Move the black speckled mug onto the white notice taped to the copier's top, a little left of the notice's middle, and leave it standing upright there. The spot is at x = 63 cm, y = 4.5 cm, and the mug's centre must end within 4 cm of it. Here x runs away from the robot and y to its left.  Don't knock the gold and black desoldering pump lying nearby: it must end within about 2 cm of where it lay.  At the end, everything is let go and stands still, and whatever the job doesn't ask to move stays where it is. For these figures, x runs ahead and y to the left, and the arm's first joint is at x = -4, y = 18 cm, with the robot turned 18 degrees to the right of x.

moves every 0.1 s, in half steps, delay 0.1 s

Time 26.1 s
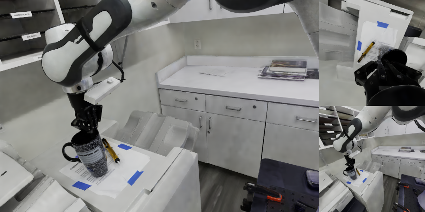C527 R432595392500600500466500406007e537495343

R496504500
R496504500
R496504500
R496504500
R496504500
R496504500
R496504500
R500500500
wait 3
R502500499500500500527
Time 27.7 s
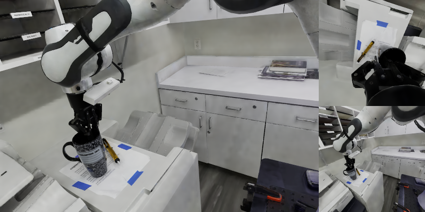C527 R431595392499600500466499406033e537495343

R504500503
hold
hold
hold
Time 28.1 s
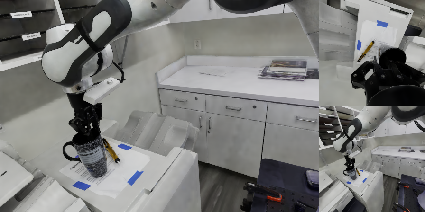C527 R431595392499600500466499406034e537495343

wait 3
R502476499
R502450499
R502410499
R507378496
R511376495
R512390492
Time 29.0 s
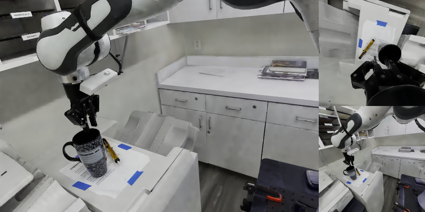C527 R430583393497600501466500406034e538493342

R513430491
R512466492497498495500
R512488494499498494500
R511496495499498494500
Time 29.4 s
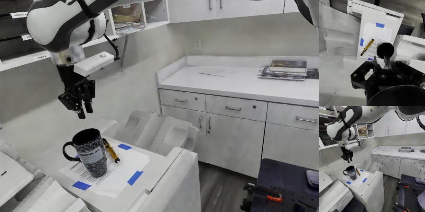C527 R430574393497600501466500406034e540491341

R511496495499498494500
R511496495499498494500
R507496496
R504496500
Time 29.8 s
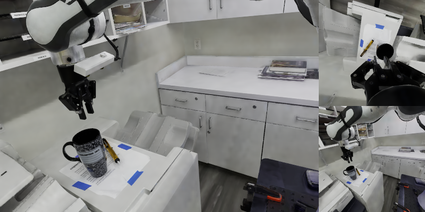C527 R431574392498600500466499406034e540491341

R501496502
hold
hold
R500502504
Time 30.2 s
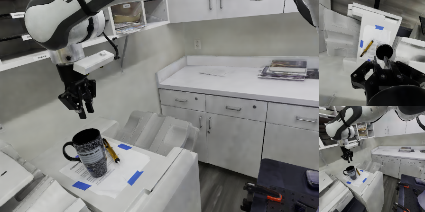C527 R432574392499600500466499406034e540492341

R500502504
R500502504
R500502504
R500502504
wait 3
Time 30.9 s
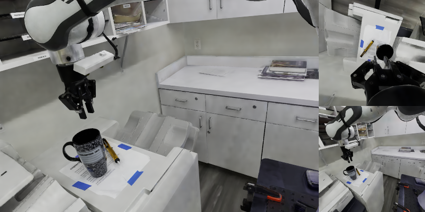C527 R432574392499600500467500406034e540492341

hold
hold
hold
hold
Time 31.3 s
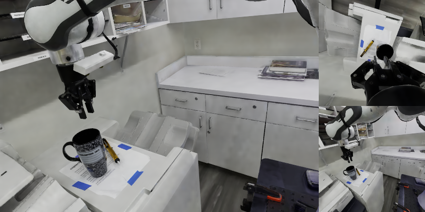C527 R432574392499600500467500406034e540492341

hold
hold
hold
hold
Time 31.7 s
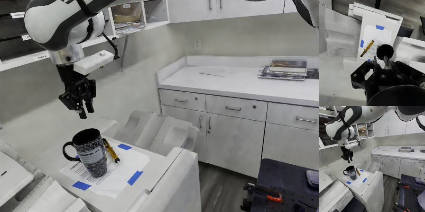C527 R432574392499600501467500406034e540492341

hold
hold
hold
hold
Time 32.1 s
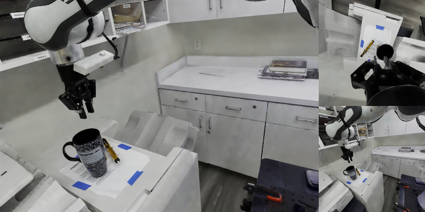C527 R432574392499600501467500406034e540492341

done
